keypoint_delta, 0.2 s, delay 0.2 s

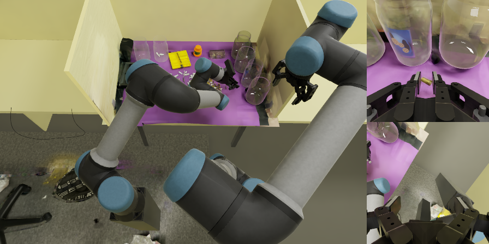R 350 592 448, -1 100 -3, 51 -2 -86, 85. L 304 965 794, 73 67 13, 17 1 -99, 19. Camera 1017, 1 87 49, 100 -1 0

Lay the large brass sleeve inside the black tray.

R500500500 L366483581447539547453532509
